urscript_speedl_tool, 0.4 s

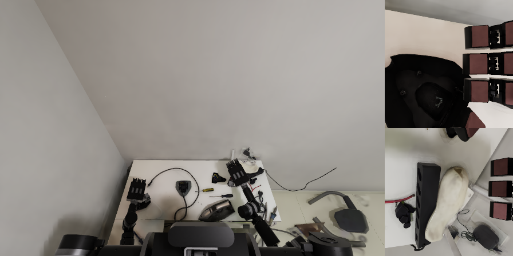R 295 1263 669, -71 57 42, 46 -7 88, 66, tips -27 91 162, -18 158 184, -23 181 160, -21 200 131. L -408 1335 553, 62 64 44, 69 -20 -69, 18, tips -17 -101 154, -33 -114 134, -39 -136 113, -38 -153 86. Camera 1410, -1 73 68, 100 2 0

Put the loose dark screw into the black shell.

speedl(in_tool([0.000, 0.000, 0.000, 0.00, 0.00, 0.00]), a=5) # right
rq_move(113) # right
set_thumb([0.000, 0.000, 0.000]) # right
set_index([0.000, 0.000, 0.000]) # right
set_middle([0.000, 0.000, 0.000]) # right
set_ring([0.000, 0.000, 0.000]) # right
speedl(in_tool([0.032, -0.005, 0.010, 0.00, 0.04, -0.02]), a=5) # left
rq_move(220) # left
set_thumb([0.000, 0.000, 0.000]) # left
set_index([0.000, 0.000, 0.000]) # left
set_middle([0.000, 0.000, 0.000]) # left
set_ring([0.000, 0.000, 0.000]) # left
